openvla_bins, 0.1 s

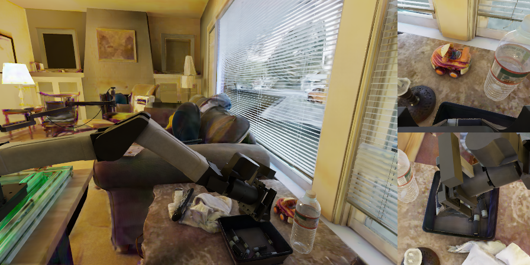R 199 261 623, 76 42 50, 43 24 -87, 48. Camera 500, 3 -97 -26

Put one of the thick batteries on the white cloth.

122 124 126 128 128 130 151
